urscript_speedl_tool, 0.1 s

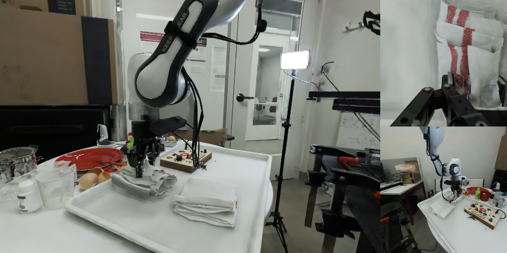R -133 248 534, 0 100 2, -46 2 -89, 48. Camera 303, 0 18 98, 100 -2 0

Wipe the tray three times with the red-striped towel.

speedl(in_tool([0.007, 0.141, -0.001, 0.00, 0.00, 0.00]), a=5)
rq_move(231)
